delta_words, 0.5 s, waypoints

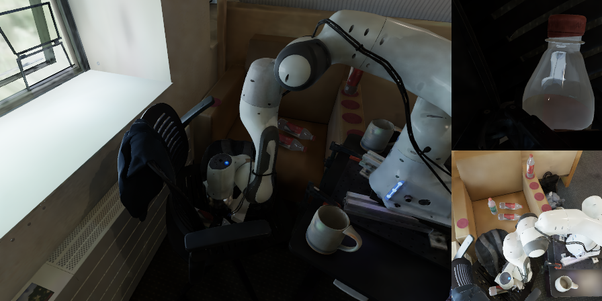R -12 882 562, -2 100 -5, -34 -5 -94, 72. Camera 588, 1 65 76, 100 -1 0

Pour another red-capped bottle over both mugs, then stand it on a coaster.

R left 12 up 10 away 10 tipaway 1 cw 1 tipleft 2 close 1
